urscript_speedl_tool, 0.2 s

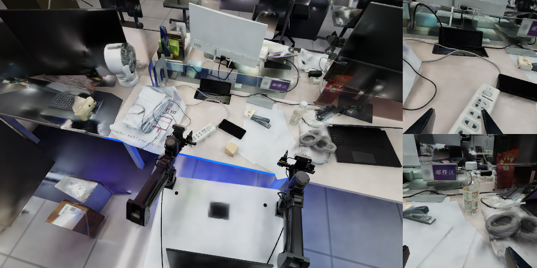R 480 940 504, 29 5 96, 96 3 -29, 88. L -78 948 656, 39 18 90, 92 -14 -37, 43. Camera 1106, 0 83 56, 100 0 0

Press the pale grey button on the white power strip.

speedl(in_tool([0.000, 0.000, 0.000, 0.00, 0.00, 0.00]), a=5) # right
rq_move(0) # right
speedl(in_tool([0.002, 0.040, 0.079, -0.01, -0.60, -0.44]), a=5) # left
rq_move(255) # left
